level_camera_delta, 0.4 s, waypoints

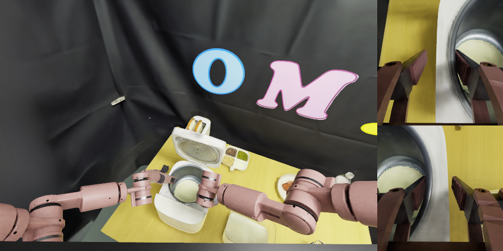R 108 843 377, 17 87 47, 93 2 -37, 40. L -97 846 460, 20 87 46, 93 -1 -38, 42. Base. Camera 979, 0 71 70, 100 0 0

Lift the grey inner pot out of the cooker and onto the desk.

R504499498500499500497 L492499503500500502499 B500500499
